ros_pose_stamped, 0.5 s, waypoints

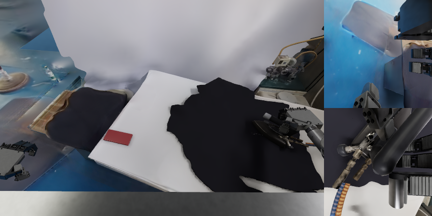R 510 -645 85, 0 1 -100, -80 60 1, 21, tips -60 -77 126, -66 -110 132, -37 -113 120, -6 -90 63. L 310 624 70, -8 12 -99, 91 41 -2, 86, tips -59 65 140, -76 159 130, -55 188 129, -11 105 32. Base. Camera 58 -1 775, 64 0 -76, 0 -100 0
right_pose: {position: {x: 0.5098, y: -0.6454, z: 0.0855}, orientation: {x: -0.444, y: 0.896, z: 0.005, w: 0.003}}
right_gripper: {position: 0.0213}
right_thumb: {thumb_x: -0.0604, thumb_y: -0.0771, thumb_z: 0.1260}
right_index: {index_x: -0.0663, index_y: -0.1096, index_z: 0.1323}
right_middle: {middle_x: -0.0366, middle_y: -0.1128, middle_z: 0.1200}
right_ring: {ring_x: -0.0056, ring_y: -0.0897, ring_z: 0.0632}
left_pose: {position: {x: 0.3100, y: 0.6239, z: 0.0702}, orientation: {x: -0.542, y: -0.838, z: -0.031, w: 0.065}}
left_gripper: {position: 0.0856}
left_thumb: {thumb_x: -0.0586, thumb_y: 0.0653, thumb_z: 0.1400}
left_index: {index_x: -0.0756, index_y: 0.1589, index_z: 0.1301}
left_middle: {middle_x: -0.0552, middle_y: 0.1876, middle_z: 0.1293}
left_ring: {ring_x: -0.0111, ring_y: 0.1047, ring_z: 0.0320}
base: {forward: 0.0000, left: 0.0000, turn_left: 0.000}

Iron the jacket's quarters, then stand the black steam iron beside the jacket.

right_pose: {position: {x: 0.5381, y: -0.6538, z: 0.0855}, orientation: {x: -0.445, y: 0.896, z: 0.005, w: 0.003}}
right_gripper: {position: 0.0000}
right_thumb: {thumb_x: -0.0605, thumb_y: -0.0772, thumb_z: 0.1262}
right_middle: {middle_x: -0.0368, middle_y: -0.1132, middle_z: 0.1203}
right_ring: {ring_x: -0.0056, ring_y: -0.0896, ring_z: 0.0629}
left_pose: {position: {x: 0.3099, y: 0.6238, z: 0.0701}, orientation: {x: -0.541, y: -0.838, z: -0.030, w: 0.065}}
left_gripper: {position: 0.0867}
left_thumb: {thumb_x: -0.0584, thumb_y: 0.0660, thumb_z: 0.1395}
left_index: {index_x: -0.0755, index_y: 0.1586, index_z: 0.1301}
left_middle: {middle_x: -0.0548, middle_y: 0.1869, middle_z: 0.1294}
left_ring: {ring_x: -0.0110, ring_y: 0.1047, ring_z: 0.0323}
base: {forward: 0.0002, left: -0.0001, turn_left: 0.000}
